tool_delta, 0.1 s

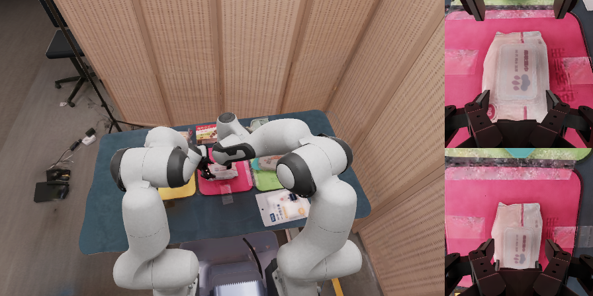R 11 1076 657, 1 100 -1, 14 -2 -99, 68. L -65 1151 650, 57 82 7, 12 0 -99, 71. Camera 1182, -1 82 57, 100 1 0

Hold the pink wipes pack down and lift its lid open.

R484496503502499503501 L499498504500500500460
